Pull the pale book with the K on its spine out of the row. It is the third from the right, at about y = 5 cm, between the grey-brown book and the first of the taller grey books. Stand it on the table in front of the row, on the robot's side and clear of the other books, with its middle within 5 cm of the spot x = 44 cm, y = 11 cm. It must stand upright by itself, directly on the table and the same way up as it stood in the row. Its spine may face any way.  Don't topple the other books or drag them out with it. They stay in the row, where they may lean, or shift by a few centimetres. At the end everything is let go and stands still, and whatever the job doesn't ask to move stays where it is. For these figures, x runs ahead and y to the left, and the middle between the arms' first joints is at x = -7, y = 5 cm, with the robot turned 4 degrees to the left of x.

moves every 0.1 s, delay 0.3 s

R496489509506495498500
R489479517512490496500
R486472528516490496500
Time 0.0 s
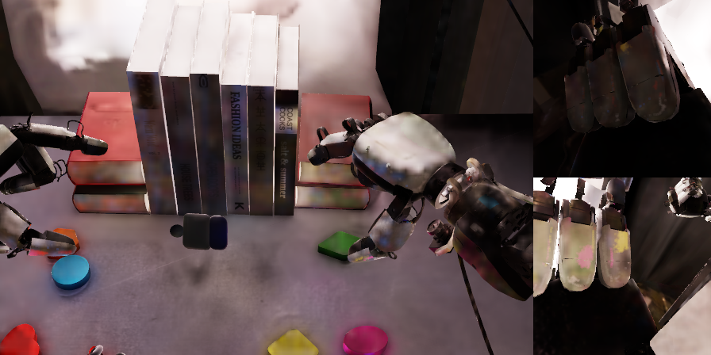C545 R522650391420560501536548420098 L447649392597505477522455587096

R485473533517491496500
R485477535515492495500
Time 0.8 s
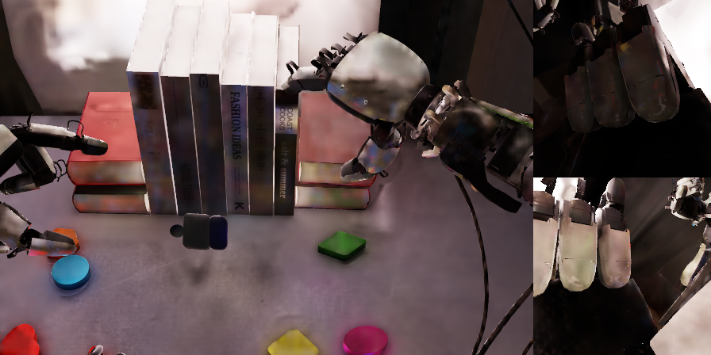C545 R517635412430571508558562447098 L447649392597505477522455587096

R485491536509499490500
R485492533508499491500
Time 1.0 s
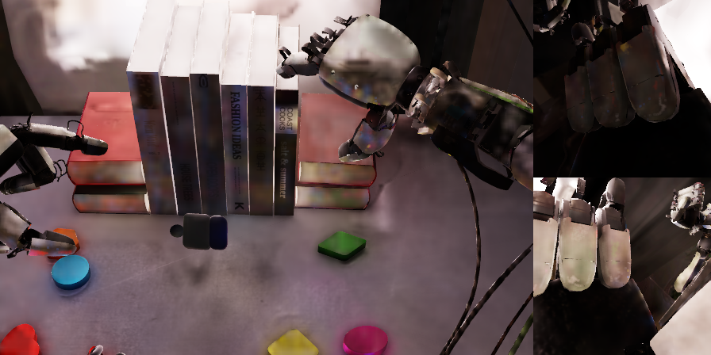C545 R516634418434575511562562451098 L447649392597505477522455587096

R485493534508500489500
R485495536507501487500
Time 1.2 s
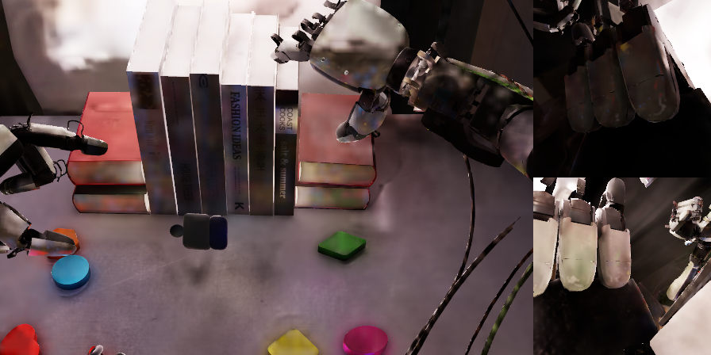C545 R515632425440579515567559455098 L447649392597505477522455587096

R486494530506501490500
R484495530506501489500
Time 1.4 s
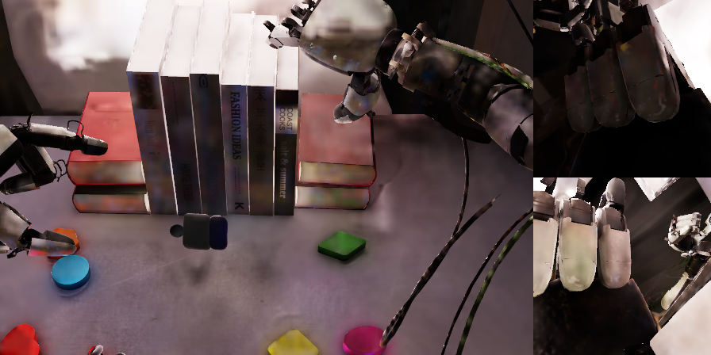C545 R514631431447582519571556457098 L447649392597505477522455587096

R484496534506502487500
R486496527505502490500
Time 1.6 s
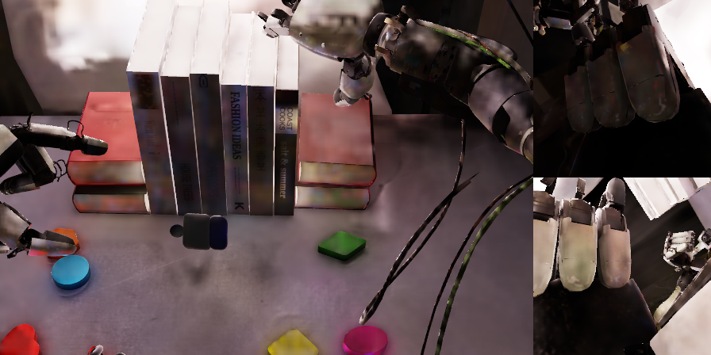C545 R513631438454586523574551457098 L447649392597505477522455587096

R483496526505503489500
R483498528505503486500
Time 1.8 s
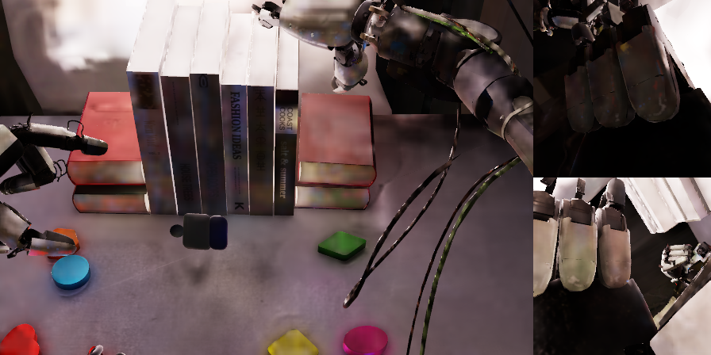C545 R513630444463589526578545457098 L447649392597505477522455587096

R486498523504503490500
R483498519503502492500
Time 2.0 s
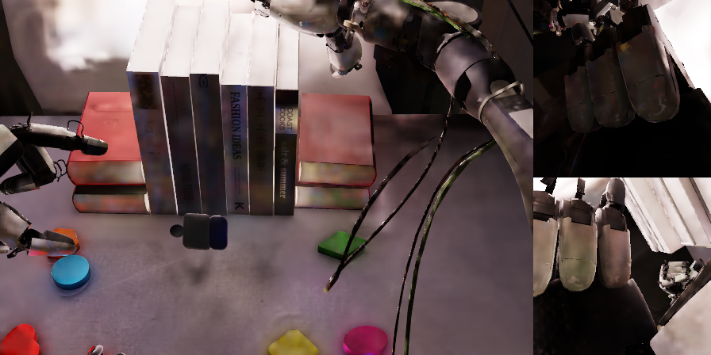C545 R512630449470591529580541456098 L447649392597505477522455587096

R485499518502503491500
R487498519503504490500
